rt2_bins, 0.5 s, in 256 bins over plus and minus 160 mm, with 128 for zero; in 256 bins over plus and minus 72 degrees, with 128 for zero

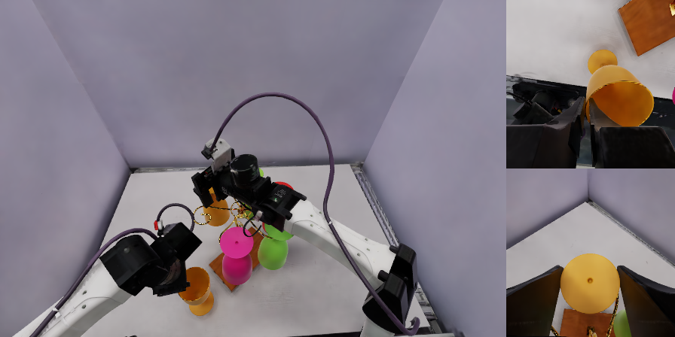R 372 113 349, 65 73 -23, 75 -67 0, 74. L 150 188 198, 33 7 -94, 18 -98 -1, 5. Camera -51 6 831, 69 -3 -72, -5 -100 0

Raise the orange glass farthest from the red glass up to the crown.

0 128 128 127 128 128 128 54 128 128 128 128 128 128 255
